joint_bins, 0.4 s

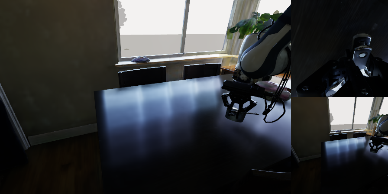R joints -13 23 0 -133 -3 156 60, 506 -115 83, 0 -2 -100, 94 35 -1, 26. Camera 208 516 444, 79 -43 -44, -47 -88 1

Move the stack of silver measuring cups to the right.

122 142 119 147 137 123 142 0
